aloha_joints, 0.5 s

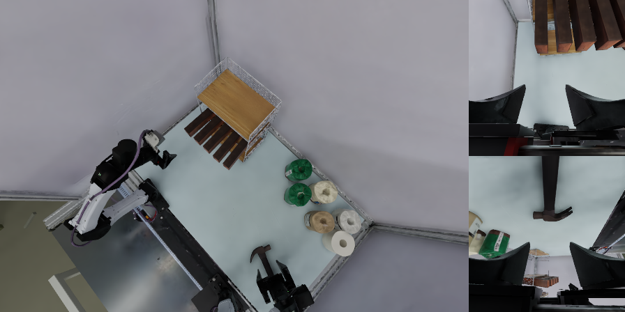R joints -20 83 67 -74 -14 86, 247 -315 139, 8 22 -97, -96 27 -2, 86. L joints 14 48 70 -54 8 6, 233 349 303, 85 8 -52, 9 -100 0, 85. Camera 295 -15 1124, 16 19 -97, 77 -64 0
[0.247, 0.846, 1.230, -0.942, 0.135, 0.099, 0.98, -0.346, 1.449, 1.167, -1.298, -0.236, 1.501, 1.00]

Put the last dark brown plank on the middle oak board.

done
